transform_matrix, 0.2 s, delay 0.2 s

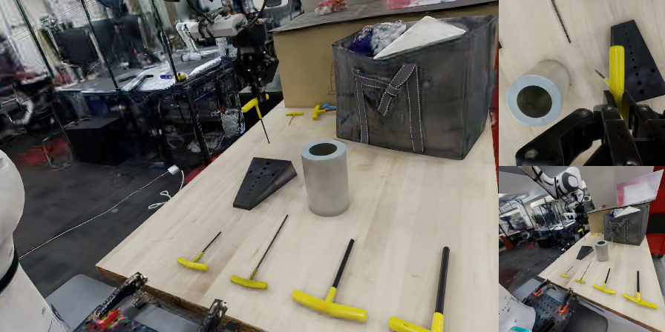R 591 -37 287, -4 0 -100, 33 94 -1, 12. Camera -35 -409 505, 72 51 -47, 47 -86 -20
matrix: -0.942 0.333 -0.039 0.591 0.333 0.943 0.003 -0.037 0.038 -0.010 -0.999 0.287; gripper: 0.012

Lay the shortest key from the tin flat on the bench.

matrix: -0.906 -0.414 0.083 0.529 -0.422 0.901 -0.105 0.053 -0.032 -0.130 -0.991 0.260; gripper: 0.000
